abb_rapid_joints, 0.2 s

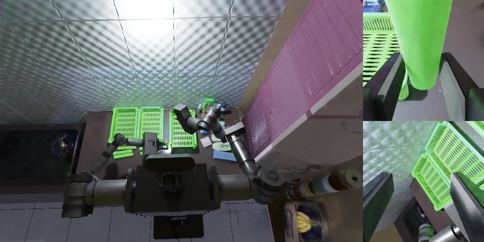R joints 161 -99 -115 -111 34 123 114, 422 -20 428, 59 44 -68, -55 -39 -74, 40. L joints -94 -75 127 -108 120 -63 -124, 339 55 152, 2 -86 -51, -100 -1 -3, 23. Camera -132 -33 1419, 46 -2 -89, -4 -100 0
T_ROB_R: MoveAbsJ [160.6,-98.8,-115.3,-111.0,34.4,123.0,114.4], vmax, fine, tool0;
T_ROB_R: g_MoveTo 40.0;
T_ROB_L: MoveAbsJ [-94.2,-75.4,126.7,-108.0,119.6,-63.3,-123.7], vmax, fine, tool0;
T_ROB_L: g_MoveTo 23.2;

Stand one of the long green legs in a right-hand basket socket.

T_ROB_R: MoveAbsJ [163.8,-95.9,-118.3,-110.7,38.9,121.4,96.9], vmax, fine, tool0;
T_ROB_L: g_MoveTo 21.4;
